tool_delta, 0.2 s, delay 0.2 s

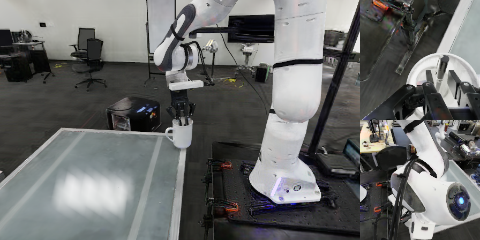R 21 467 827, 16 90 -41, -93 0 -36, 27. Camera 580, 0 47 88, 100 -1 0

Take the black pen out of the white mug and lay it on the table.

R502503506499497498501
